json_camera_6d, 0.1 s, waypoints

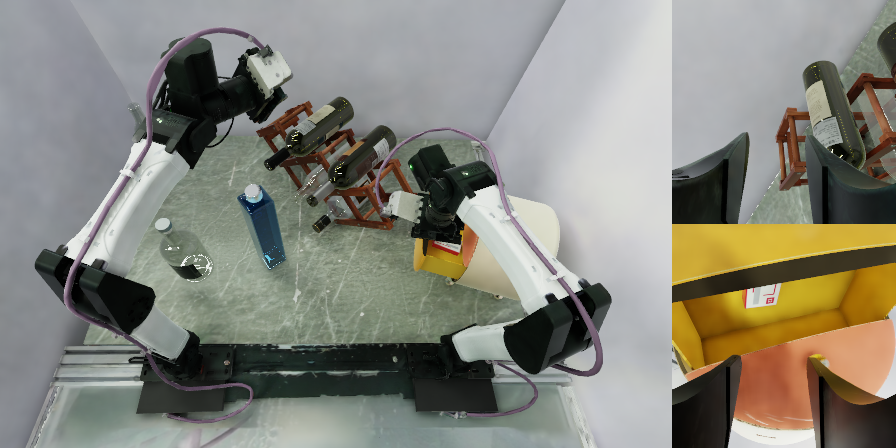R 262 8 755, 19 25 95, 20 -96 21, 46. L -115 -271 656, 67 -53 51, 52 83 18, 40. Camera 854, 4 -52 -85
{"right": {"position": [0.262, 0.008, 0.755], "rotation": [-0.961, -0.152, 0.233, 0.202, -0.956, 0.211], "gripper": 0.046}, "left": {"position": [-0.115, -0.271, 0.656], "rotation": [0.524, -0.147, -0.839, 0.523, 0.833, 0.180], "gripper": 0.040}}

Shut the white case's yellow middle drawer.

{"right": {"position": [0.213, 0.011, 0.740], "rotation": [-0.953, -0.118, 0.280, 0.142, -0.988, 0.064], "gripper": 0.011}, "left": {"position": [-0.115, -0.271, 0.656], "rotation": [0.525, -0.144, -0.839, 0.523, 0.832, 0.184], "gripper": 0.040}}
